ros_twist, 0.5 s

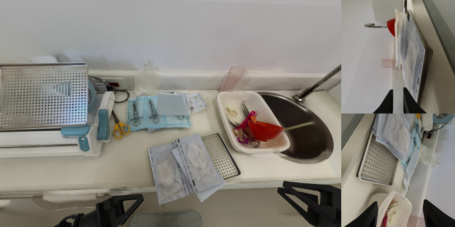R 275 -302 130, 59 69 -41, 27 31 91, 49. L 273 82 50, 39 -92 0, 1 1 -100, 11. Camera 273 4 480, 57 -5 -82, -5 -100 3

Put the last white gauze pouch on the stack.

right_twist: {linear: {x: 0.000, y: 0.000, z: 0.000}, angular: {x: 0.00, y: 0.00, z: 0.00}}
right_gripper: {position: 0.051}
left_twist: {linear: {x: -0.043, y: -0.023, z: -0.052}, angular: {x: 0.01, y: 0.01, z: 0.02}}
left_gripper: {position: 0.014}
